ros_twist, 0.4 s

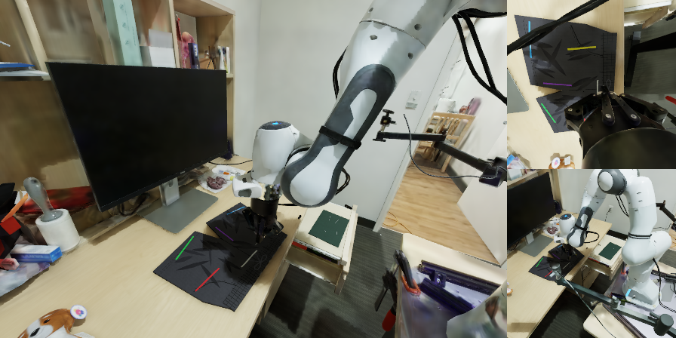R 492 4 73, 3 0 -100, -100 3 -3, 1. Camera 277 390 526, 49 -75 -45, -82 -57 6

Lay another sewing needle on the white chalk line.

twist: {linear: {x: 0.012, y: 0.029, z: -0.073}, angular: {x: 0.00, y: 0.00, z: 0.01}}
gripper: {position: 0.000}
